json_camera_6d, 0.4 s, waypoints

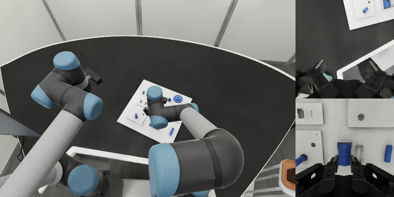R 37 123 1061, 2 52 85, 89 38 -25, 24. L -275 19 839, 2 52 86, 74 57 -36, 85. Camera 1051, -2 -52 -86
{"right": {"position": [0.037, 0.123, 1.061], "rotation": [0.450, -0.765, 0.460, 0.893, 0.375, -0.248], "gripper": 0.024}, "left": {"position": [-0.275, 0.019, 0.839], "rotation": [0.677, -0.636, 0.369, 0.736, 0.573, -0.361], "gripper": 0.085}}

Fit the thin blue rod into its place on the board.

{"right": {"position": [0.124, 0.168, 1.058], "rotation": [0.444, -0.767, 0.463, 0.896, 0.370, -0.246], "gripper": 0.024}, "left": {"position": [-0.275, 0.019, 0.839], "rotation": [0.677, -0.636, 0.369, 0.736, 0.573, -0.361], "gripper": 0.085}}
